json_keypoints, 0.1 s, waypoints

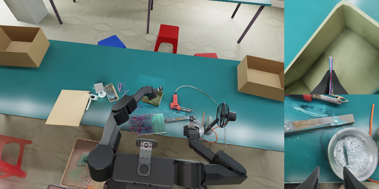R 350 -316 103, 57 -11 -82, 1 -99 14, 35. L 642 -31 44, 37 -27 -89, -87 -43 -23, 3. Camera -102 18 1269, 52 3 -86, 10 -99 2
{"right": {"points": [282.4, -303.0, 201.5, 350.0, -289.2, 99.6, 350.6, -343.6, 107.4]}, "left": {"points": [597.8, 1.0, 150.7, 632.1, -36.1, 41.3, 652.0, -26.4, 46.5]}}

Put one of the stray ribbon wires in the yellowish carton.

{"right": {"points": [283.6, -302.6, 202.0, 349.8, -288.9, 99.0, 350.7, -343.6, 107.1]}, "left": {"points": [598.0, 0.5, 150.8, 627.2, -38.9, 39.8, 658.2, -23.4, 48.2]}}
